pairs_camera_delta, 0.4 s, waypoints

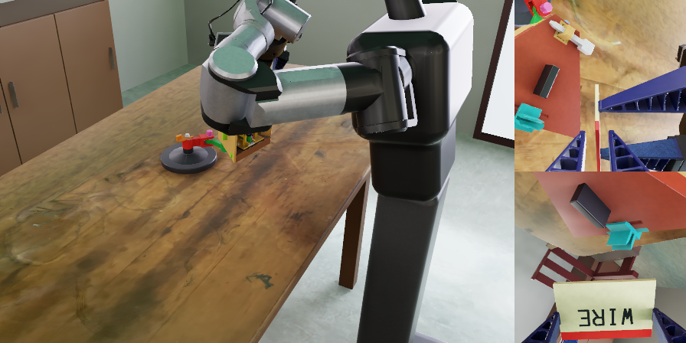R 9 -244 1371, -16 95 -27, 88 26 39, 66. L -5 -247 1329, -20 23 95, 17 -95 26, 18. Camera 788, 0 -86 -51

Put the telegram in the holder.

R: position x=+0 y=+0 z=+0 rotation rx=+0.1 ry=+0.0 rz=+0.0 grip=-4 | L: position x=-5 y=+5 z=+24 rotation rx=-0.1 ry=+0.0 rz=-0.1 grip=-1
